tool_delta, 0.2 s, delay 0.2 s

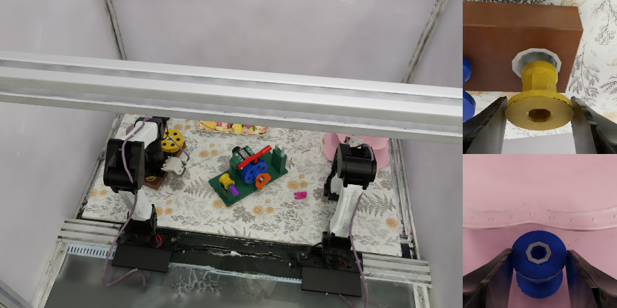R 441 1199 938, 50 16 85, 86 -2 -50, 39. L -299 1191 867, -2 100 -2, -33 -2 -94, 46. Camera 1262, 0 78 62, 100 0 0

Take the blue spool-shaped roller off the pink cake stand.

R513503450498490500461 L501497503501500500454
